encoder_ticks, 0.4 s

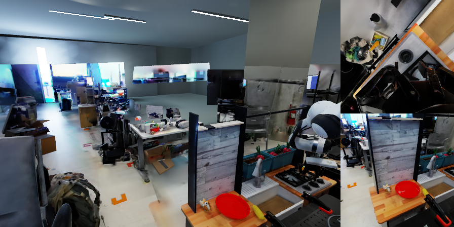R joints -16 75 -35 -75 50 135 -20, 511 -481 191, 0 -2 -100, 73 69 -1, 53. Camera 12 705 841, 89 -38 -23, -39 -92 0
1865,2898,1649,1193,2612,3587,1823,53

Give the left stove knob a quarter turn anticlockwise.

1861,2891,1649,1195,2606,3566,1820,52
